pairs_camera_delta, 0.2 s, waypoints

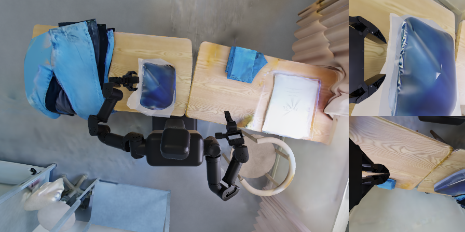R 372 -25 1457, -14 -84 53, -11 -52 -85, 0. L -281 -264 1551, 42 -13 90, 3 99 13, 94. Camera 1600, 0 13 -99

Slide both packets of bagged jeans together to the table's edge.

R: position x=+0 y=+0 z=+0 rotation rx=-0.1 ry=+0.0 rz=+0.0 | L: position x=+2 y=-1 z=+5 rotation rx=-0.1 ry=+0.4 rz=+0.1
